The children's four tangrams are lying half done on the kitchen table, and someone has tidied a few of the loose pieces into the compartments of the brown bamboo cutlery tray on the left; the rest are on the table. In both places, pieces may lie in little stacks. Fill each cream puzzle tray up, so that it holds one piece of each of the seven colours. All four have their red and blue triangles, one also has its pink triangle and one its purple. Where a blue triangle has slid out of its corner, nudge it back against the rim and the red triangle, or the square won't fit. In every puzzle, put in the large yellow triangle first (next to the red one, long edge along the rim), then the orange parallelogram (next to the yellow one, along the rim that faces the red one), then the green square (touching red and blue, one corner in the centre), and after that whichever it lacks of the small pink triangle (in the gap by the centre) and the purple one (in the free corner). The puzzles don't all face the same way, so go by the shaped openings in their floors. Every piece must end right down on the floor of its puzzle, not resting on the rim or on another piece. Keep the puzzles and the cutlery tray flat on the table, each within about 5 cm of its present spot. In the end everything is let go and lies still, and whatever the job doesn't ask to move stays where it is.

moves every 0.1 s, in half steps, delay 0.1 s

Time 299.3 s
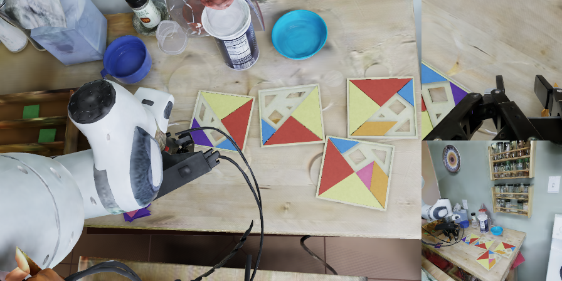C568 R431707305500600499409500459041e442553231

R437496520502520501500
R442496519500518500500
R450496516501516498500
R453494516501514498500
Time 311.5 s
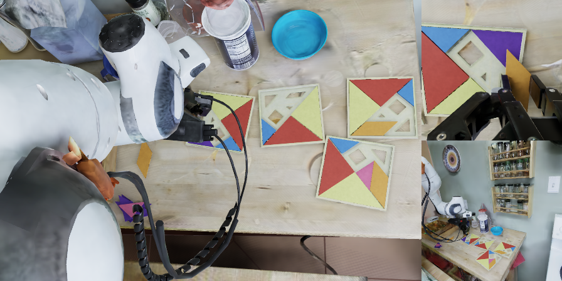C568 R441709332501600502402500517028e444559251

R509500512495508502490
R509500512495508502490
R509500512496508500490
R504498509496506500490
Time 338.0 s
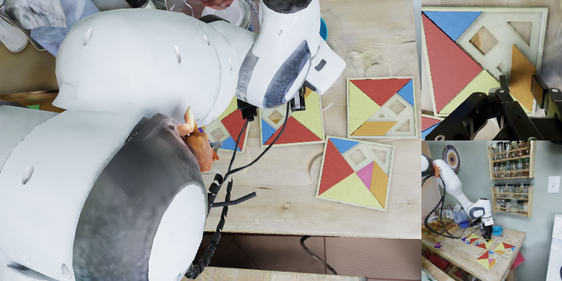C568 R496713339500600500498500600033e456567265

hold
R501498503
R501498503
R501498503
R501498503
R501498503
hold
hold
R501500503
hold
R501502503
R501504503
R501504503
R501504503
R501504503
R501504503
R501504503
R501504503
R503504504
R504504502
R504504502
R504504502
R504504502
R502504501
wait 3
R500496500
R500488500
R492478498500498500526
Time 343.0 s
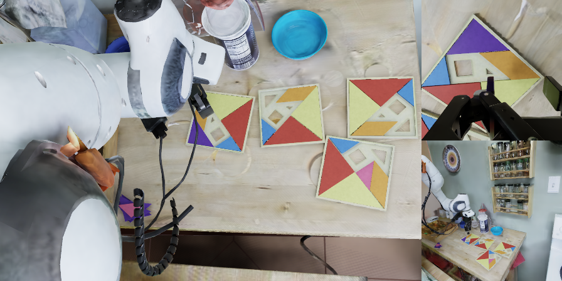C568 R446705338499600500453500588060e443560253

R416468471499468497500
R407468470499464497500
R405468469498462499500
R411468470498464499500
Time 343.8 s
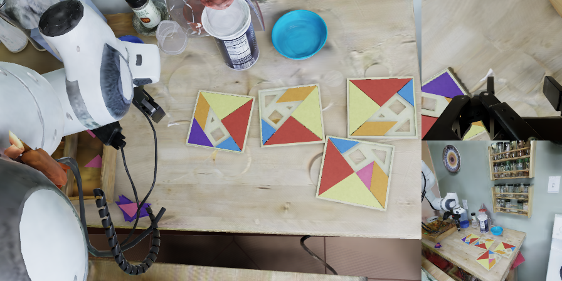C568 R418702335499600500426500568060e438559249

R414468483499464497500
R413468485500464496500
R440472488500474496500
R440476488500474496500
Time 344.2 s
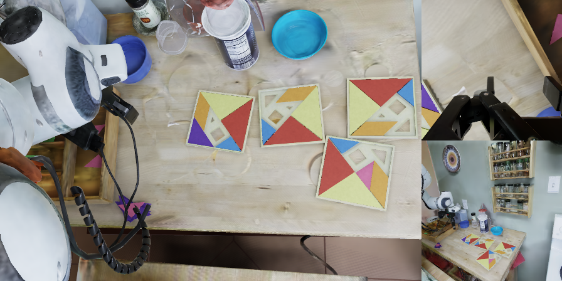C568 R403699333499600500416499554060e435558248

R438480489499472497500
R423482490499468497500
R440486493500476496500
R436490493498476495500
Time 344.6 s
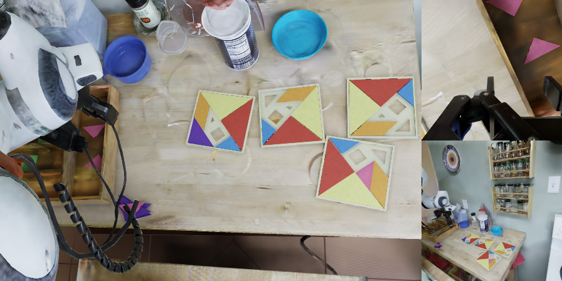C568 R393697331498600500409498542060e433559248

R431494493498474495500
R420494493500472496500
R411496493500470496500
R408496494500470496500
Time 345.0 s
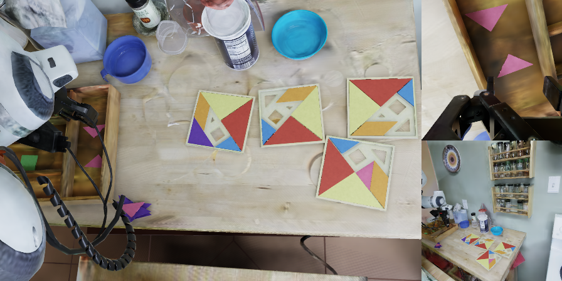C568 R381698330499600500405499531060e429560249

R423496495500476496500
R424496498500478496500
R428494498500480496500
R444494499498484495500
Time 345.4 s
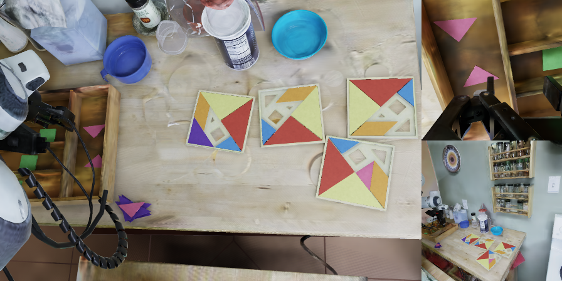C568 R368698329499600500402499519060e425562252

R450492500500486496500
R457492500500488496500
R462492500500488496500
R473492499500492496500
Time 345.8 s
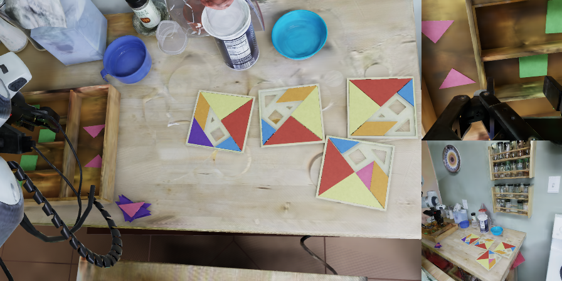C568 R359699328499600500401499513060e422564254

R478490499500492496500
R482490499500494496500
R482490499500494496500
R480490499500494496500
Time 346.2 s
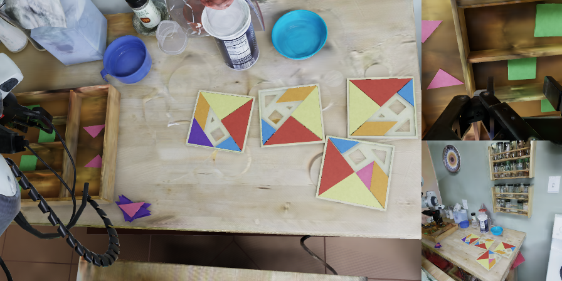C568 R355699328499600499400499510060e420566255

R485490499500494496500
R487488500500496496500
R487488500
R489488499
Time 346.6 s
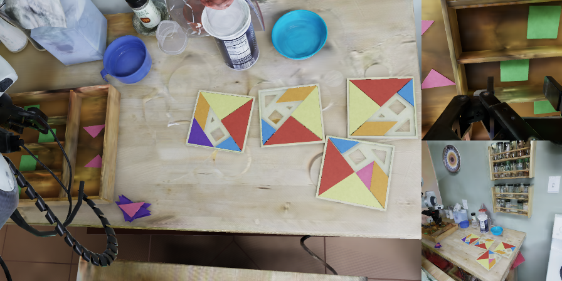C568 R353699328499600499400499508060e419566256

R494488499
R499488497
R501488498
R504488497
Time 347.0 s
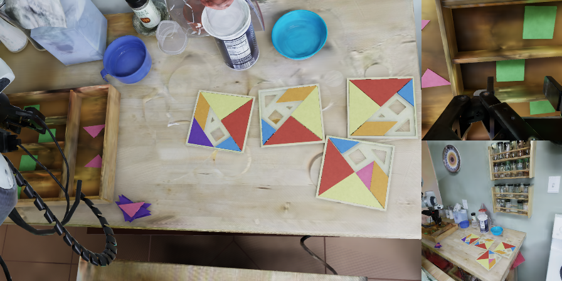C568 R351699328499600499400499507060e419567257

R501488498
R503490499
R503494499
R505496498
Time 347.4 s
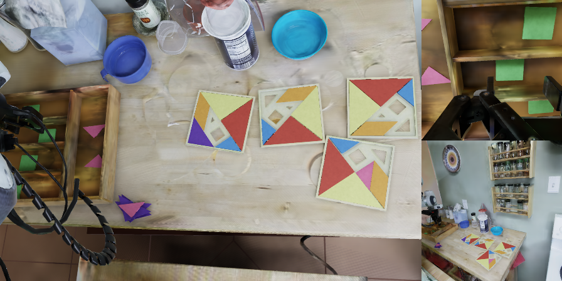C568 R351698328501600499400501506060e419567256

R505496498
R504496497
R504496497
R502498496
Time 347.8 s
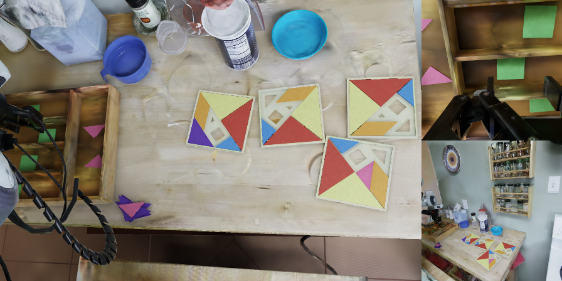C568 R351698328501600499400501507060e419567257

R502500496
R502500496
R502502496
R502502496
R502500496
hold
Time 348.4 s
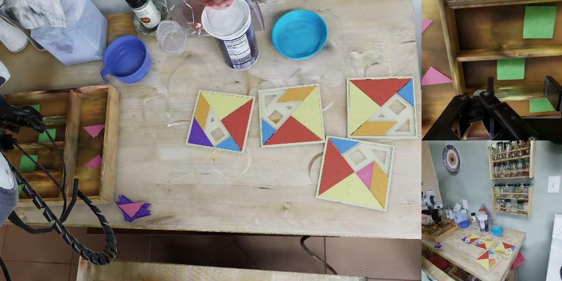C568 R352698328501600499400501507060e419567256

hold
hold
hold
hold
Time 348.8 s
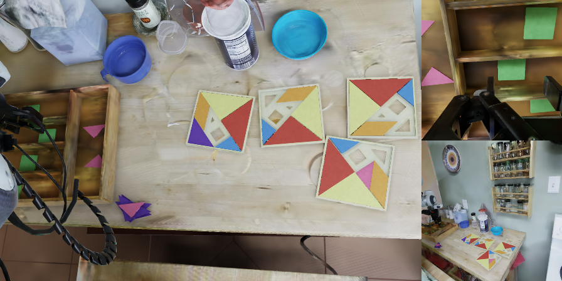C568 R352698328501600499400501507060e419566256

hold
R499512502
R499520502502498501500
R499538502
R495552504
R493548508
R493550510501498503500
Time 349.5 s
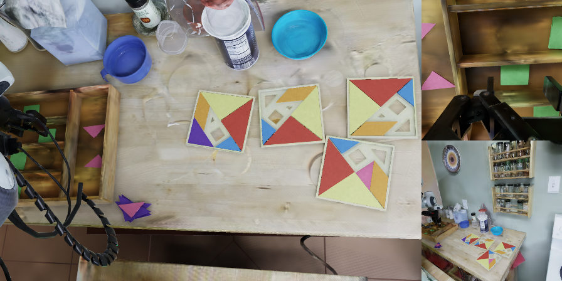C568 R353701326501600499400501506060e419567257

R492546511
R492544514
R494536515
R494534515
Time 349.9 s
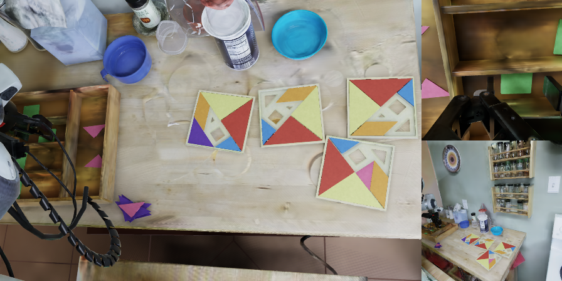C568 R352706326501600499400501506060e417569259

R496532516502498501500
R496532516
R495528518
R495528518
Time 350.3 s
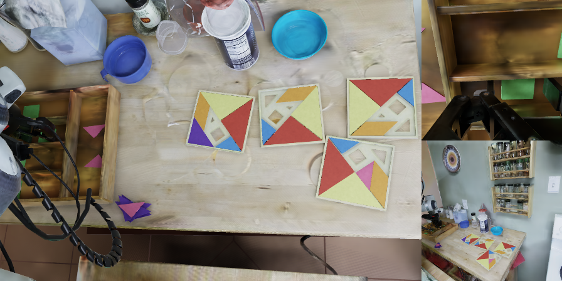C568 R352709326501600498400501506060e417570260

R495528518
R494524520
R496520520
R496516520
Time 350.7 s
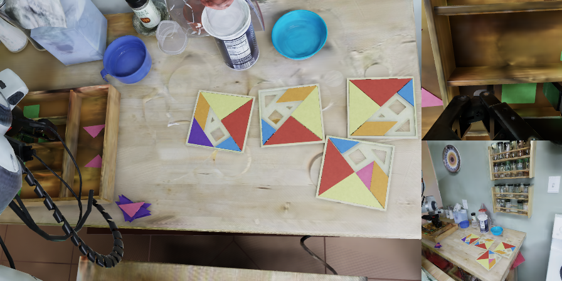C568 R352710325501600498400501505060e416571261

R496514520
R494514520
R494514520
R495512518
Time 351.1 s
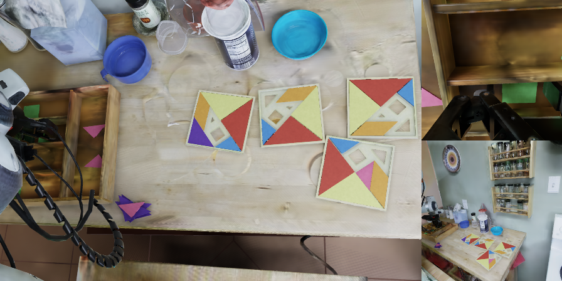C568 R352711326501600499400501505060e416571261

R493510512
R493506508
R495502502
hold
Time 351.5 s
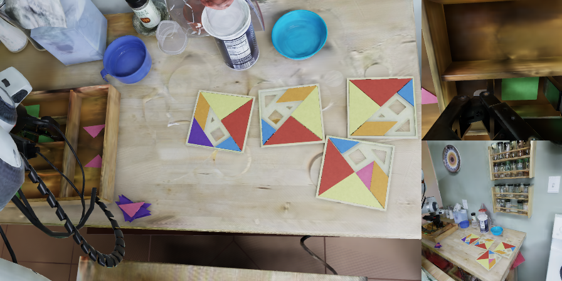C568 R352713328500600499400500506060e415572263

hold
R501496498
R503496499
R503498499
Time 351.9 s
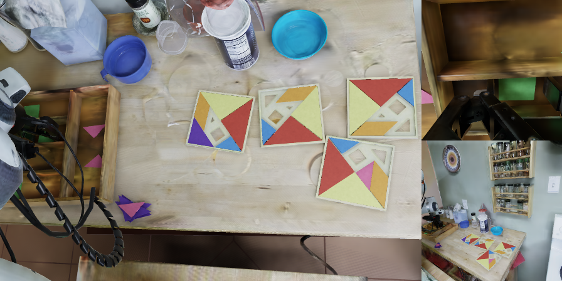C568 R351713328500600499400500505060e415573263

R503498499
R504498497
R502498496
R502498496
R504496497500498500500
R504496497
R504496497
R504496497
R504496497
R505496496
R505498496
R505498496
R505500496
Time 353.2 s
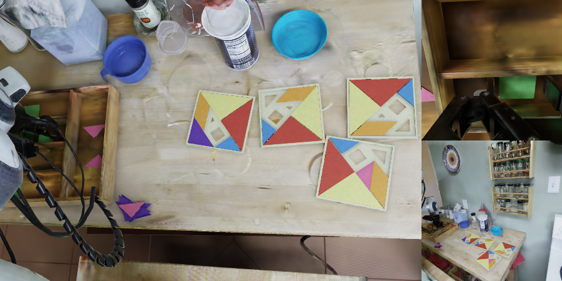C568 R352712328500600500400500505060e415572263

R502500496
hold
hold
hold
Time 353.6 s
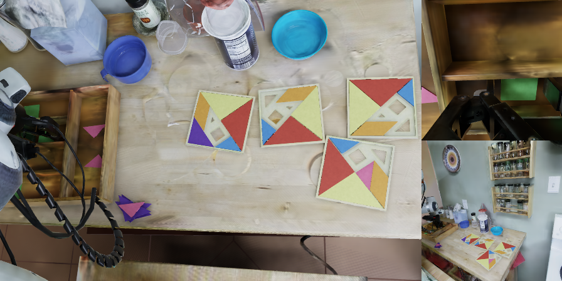C568 R352712328501600500400501504060e415572262

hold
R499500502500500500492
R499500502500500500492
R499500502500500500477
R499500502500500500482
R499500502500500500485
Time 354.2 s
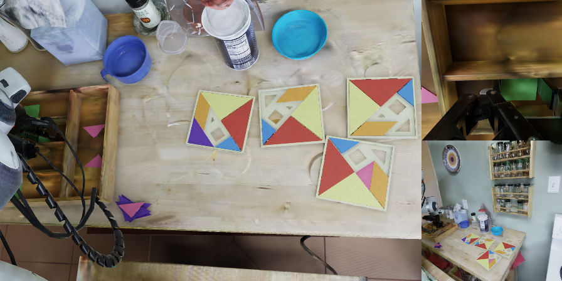C568 R352712328501600500400501504045e415572262

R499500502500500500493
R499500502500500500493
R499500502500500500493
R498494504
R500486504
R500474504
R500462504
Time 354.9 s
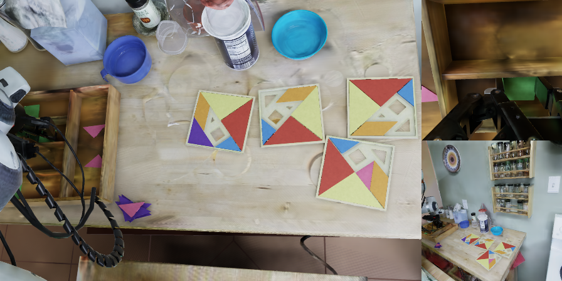C568 R352711328500600500400500504041e415572262

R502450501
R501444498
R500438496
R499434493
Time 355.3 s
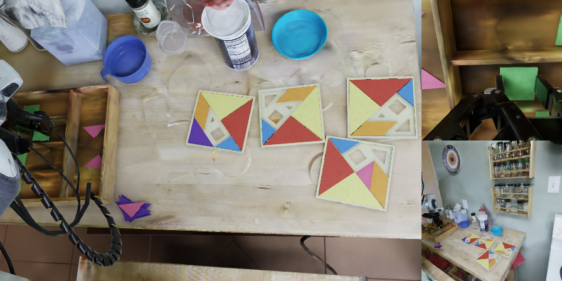C568 R352705329501600501400501504041e417569259

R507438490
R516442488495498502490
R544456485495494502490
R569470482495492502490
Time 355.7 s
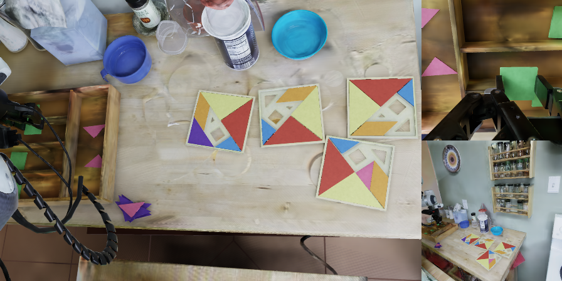C568 R354696330501600502400501503041e420565255

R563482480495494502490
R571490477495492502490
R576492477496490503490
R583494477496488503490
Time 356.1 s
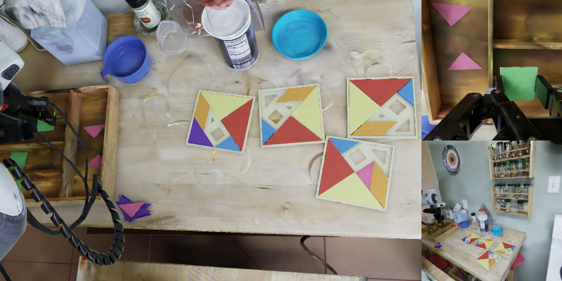C568 R364693329502600501400502499041e425562251

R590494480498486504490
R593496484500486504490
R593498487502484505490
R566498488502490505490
